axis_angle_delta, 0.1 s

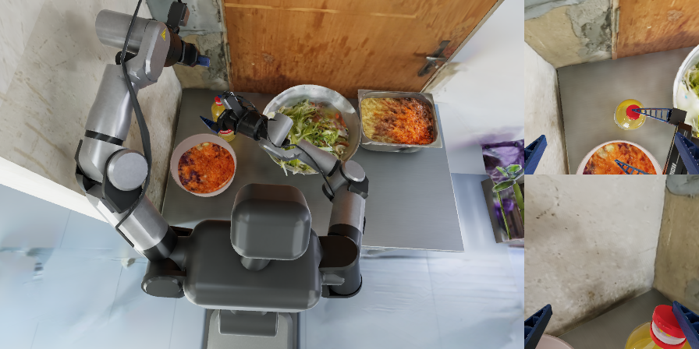R 525 185 290, 49 83 -26, 86 -51 0, 101. L 538 219 510, 57 -10 -82, -16 -99 1, 101. Camera -41 -11 1164, 34 0 -94, 5 -100 1

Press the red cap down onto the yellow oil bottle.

right position: -0.7 0.1 -0.5; rotation: 0.92 0.27 0.28 0.3
